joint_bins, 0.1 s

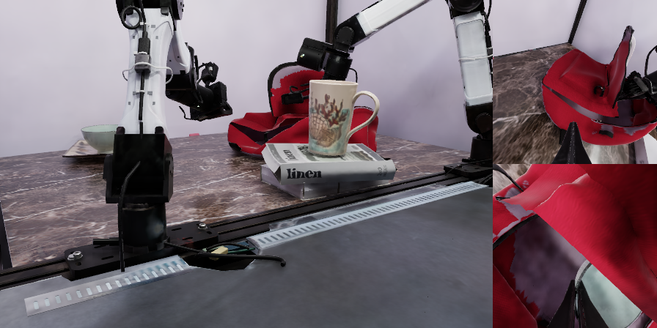R joints 40 103 73 -44 2 -12, 314 -166 70, 23 15 -96, 75 -66 8, 6. L joints -30 120 76 16 36 -7, 429 33 122, 31 -87 -37, -81 -45 38, 0. Camera -552 563 269, 83 -49 -25, -51 -86 -1

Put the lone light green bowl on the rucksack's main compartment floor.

125 126 124 131 124 114 0 128 128 128 128 128 128 0
